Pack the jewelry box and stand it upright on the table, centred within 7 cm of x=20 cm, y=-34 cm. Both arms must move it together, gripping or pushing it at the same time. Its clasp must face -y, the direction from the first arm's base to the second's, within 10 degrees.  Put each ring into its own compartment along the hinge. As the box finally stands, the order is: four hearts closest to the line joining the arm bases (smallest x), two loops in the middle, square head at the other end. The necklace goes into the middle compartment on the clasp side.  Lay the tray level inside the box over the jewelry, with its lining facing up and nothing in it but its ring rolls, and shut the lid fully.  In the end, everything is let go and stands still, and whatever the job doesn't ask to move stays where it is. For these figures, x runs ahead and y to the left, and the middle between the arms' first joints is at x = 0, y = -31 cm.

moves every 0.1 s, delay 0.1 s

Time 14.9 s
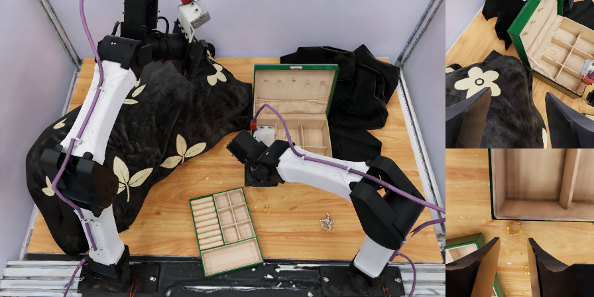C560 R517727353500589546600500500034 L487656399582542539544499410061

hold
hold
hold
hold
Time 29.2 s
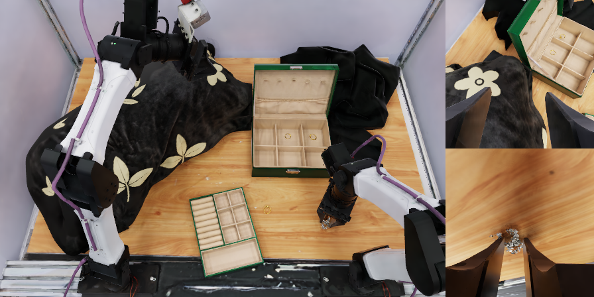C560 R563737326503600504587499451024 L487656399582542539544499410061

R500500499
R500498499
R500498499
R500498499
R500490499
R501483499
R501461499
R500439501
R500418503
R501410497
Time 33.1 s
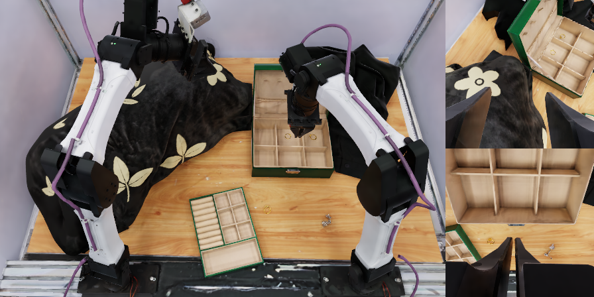C560 R541699373502597523600499497020 L487656399582542539544499410061

R523527459497515503500
R528530450498520504500
R531533448499524506500
R531538448499526506500
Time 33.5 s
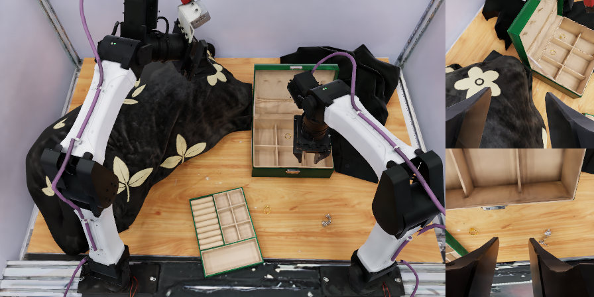C560 R550709357506599513599495487037 L487656399582542539544499410061

R529543447498527507500
R525541451498525507500
R522539455498524507500
R515529468500519506500
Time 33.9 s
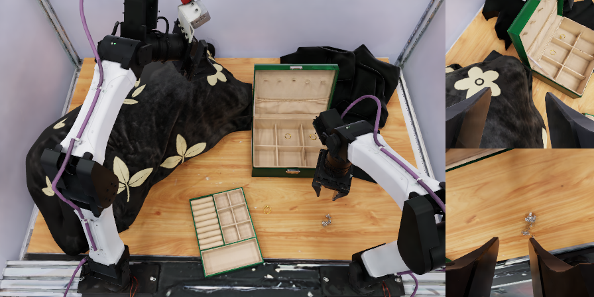C560 R561722337508600505594495465037 L487656399582542539544499410061

R509523477500515506500
R501513491501510505500
R498508497502507504500
R496504500502505504500
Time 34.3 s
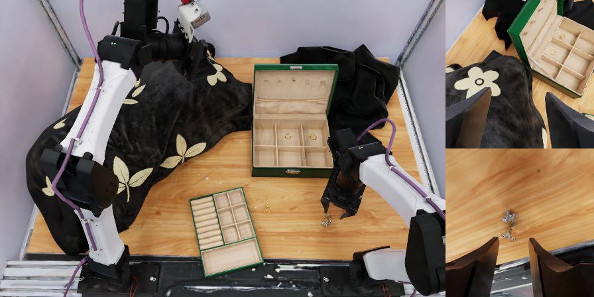C560 R566728329506600503589496454037 L487656399582542539544499410061

R497503499501504503500
R497503498500504503500
R497503497500504503500
R498503497500503503500
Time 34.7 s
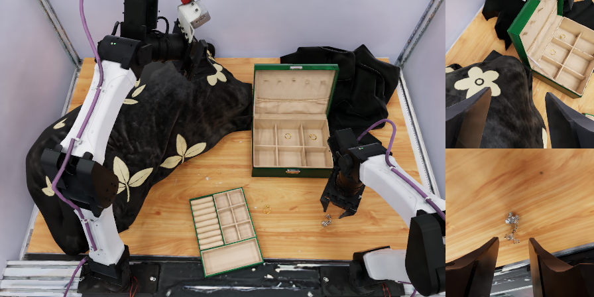C560 R565728330505600504588497453037 L487656399582542539544499410061

R498502498500502502500
hold
hold
hold
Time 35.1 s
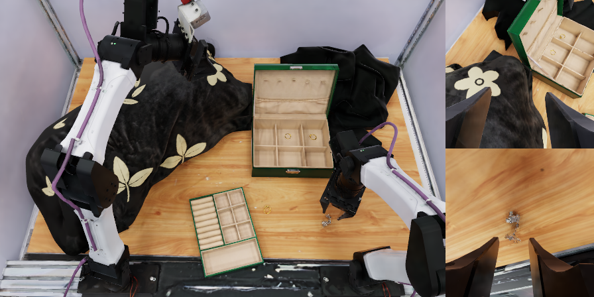C560 R565729329503600504587499451037 L487656399582542539544499410061

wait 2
R501507501
R501514501
R500520502
R500524502
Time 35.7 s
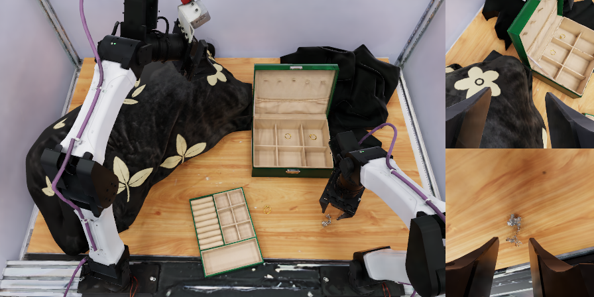C560 R565730329503600505587500451037 L487656399582542539544499410061

R500518503
R500510504
R500504504
R500503502
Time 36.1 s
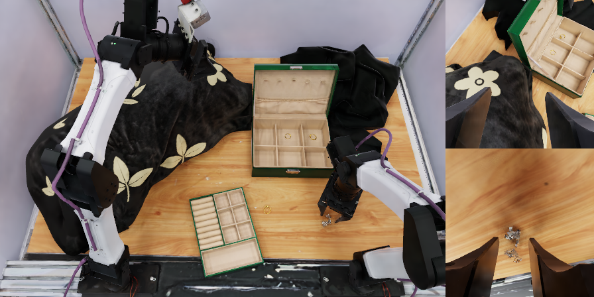C560 R565735330503600504587499451037 L487656399582542539544499410061

R501502501
R501502500
R501505499
R501507499
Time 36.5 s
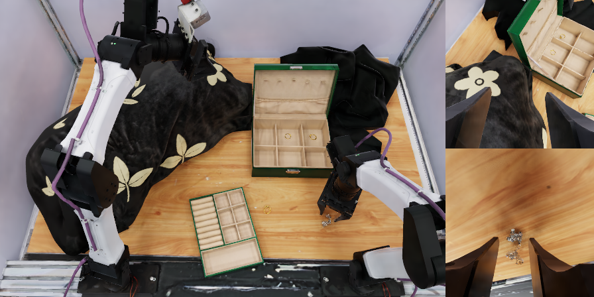C560 R565735330503600505587500451037 L487656399582542539544499410061

R501508499
R501509499
R501506500
R500504501
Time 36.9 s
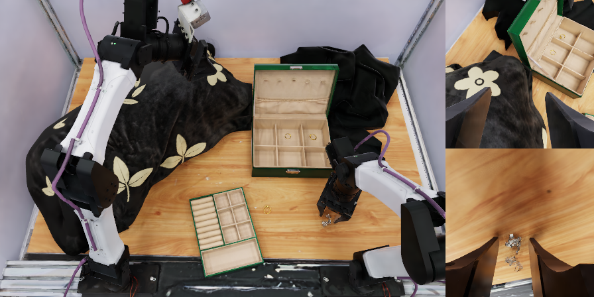C560 R565737330503600504587499451037 L487656399582542539544499410061

R500503501
R500503501
R501503501501500500463
R501503501500500500463
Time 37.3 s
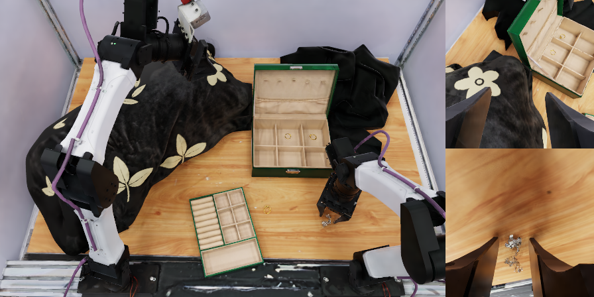C560 R565737330503600504587499451030 L487656399582542539544499410061

R501503500500500500477
R501503500500500499483
R501502500500500499483
R501503500500500499483
R501500500
R501498500
R501498500
R501498500
R501498500
R501498500
R501498500
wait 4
R501498500
R501498500
R501498500
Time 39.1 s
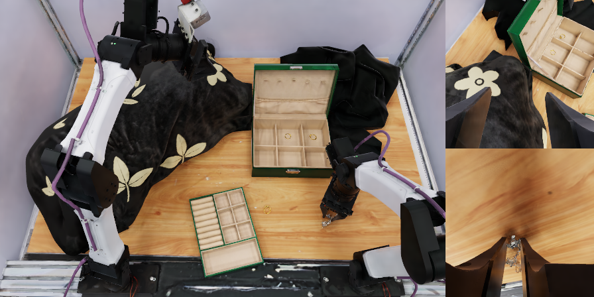C560 R565737330503600504587500450018 L487656399582542539544499410061

hold
R500498501
R499498502
R499499503
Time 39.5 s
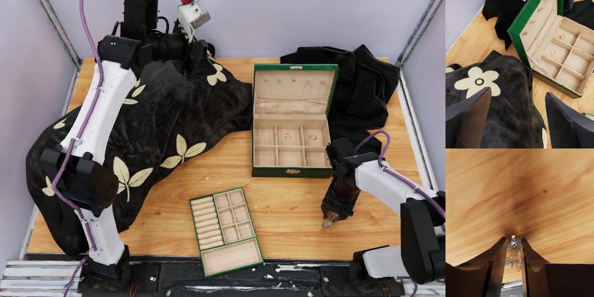C560 R565737329504600503587498450018 L487656399582542539544499410061

R499499503
R499499502
R499500502
R498500502
R499493502
R499487501
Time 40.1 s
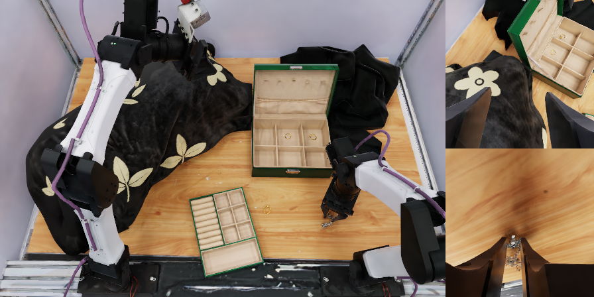C560 R565737330504600503587498450018 L487656399582542539544499410061

R499475501
R500466498
R500448495
R501435491497500500490
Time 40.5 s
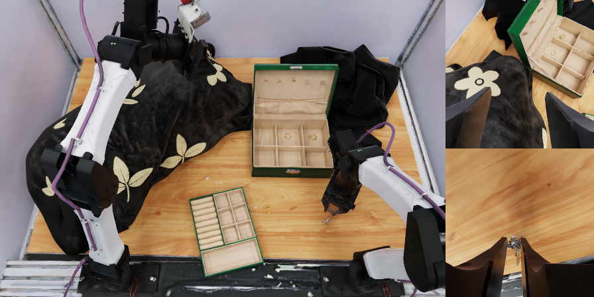C560 R565729333503600507587501450018 L487656399582542539544499410061

R501429489496499500490
R501431487494498499490
R495448494493495498490
R490463504494491497490
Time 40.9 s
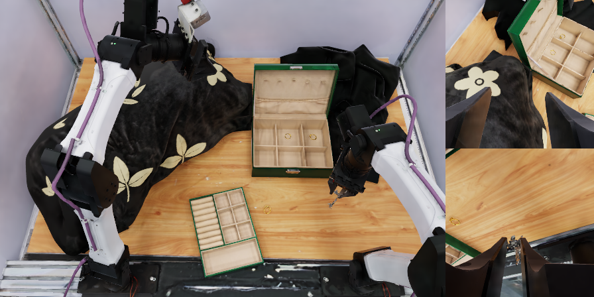C560 R564706336502599513587505451018 L487656399582542539544499410061

R479483525496484496490
R472494543499479495490
R466499559503475494490
R463500568506473494490
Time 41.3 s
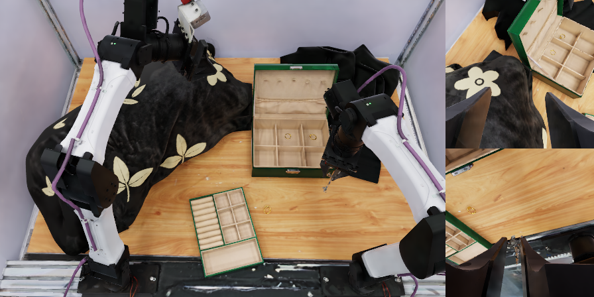C560 R556698345502599512593503463018 L487656399582542539544499410061

R464500570509474495490
R467500568510475496490
R476501552508479496490
R483501538506483497490
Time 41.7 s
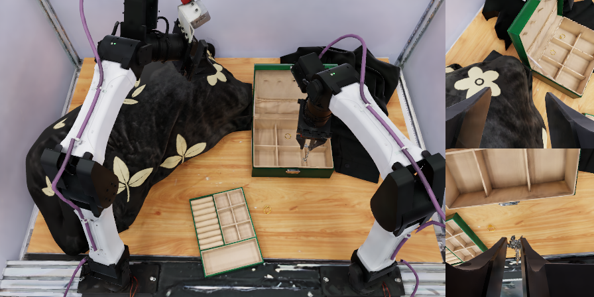C560 R545697366501598520599502485018 L487656399582542539544499410061

R491503521504488497490
R496504511502492498490
R498505506501495498490
R498505505501496498490
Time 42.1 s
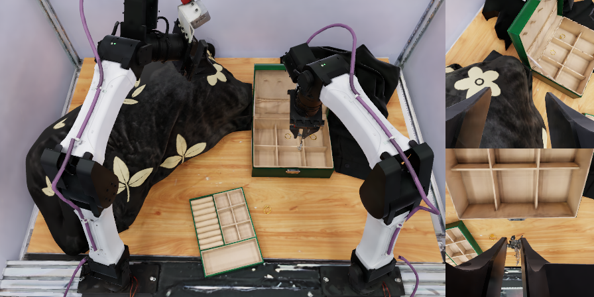C560 R542696372500597523600501494018 L487656399582542539544499410061

R498505505501497499490
R498505505501497499490
R498505505501497499490
R498505504
